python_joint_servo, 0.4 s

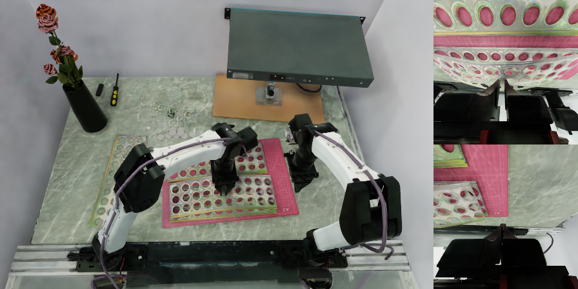R joints 10 84 58 -66 0 4, 196 -270 85, -1 0 -100, 9 -100 0, 0. L joints -56 122 103 -72 0 -60, 193 -35 69, -1 2 -100, 8 -100 -2, 10. Camera -170 6 949, 52 -2 -85, -2 -100 1
right.servo_j([0.166, 1.464, 1.016, -1.145, -0.002, 0.076])
right.gripper.move(0.000)
left.servo_j([-0.974, 2.135, 1.794, -1.256, 0.003, -1.054])
left.gripper.move(0.010)

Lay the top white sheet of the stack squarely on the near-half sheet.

left.servo_j([-0.974, 2.136, 1.734, -1.184, 0.000, -1.054])
left.gripper.move(0.000)
